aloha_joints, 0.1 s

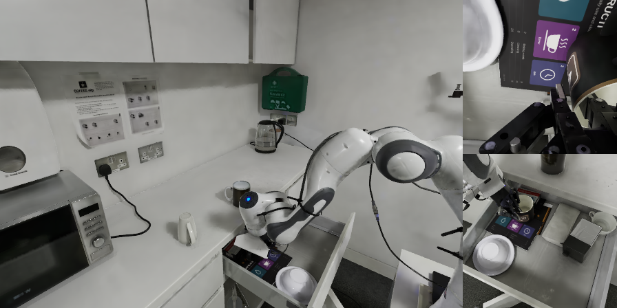R joints 15 39 0 -103 -33 132 122, 619 89 -114, 3 -41 -91, 99 14 -3, 20. Camera 225 763 612, 61 -71 -36, -76 -65 -2
[0.262, 0.676, 0.004, -1.806, -0.579, 2.306, 2.129, 0.23]

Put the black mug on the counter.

[0.270, 0.674, -0.010, -1.817, -0.608, 2.332, 2.159, 0.00]
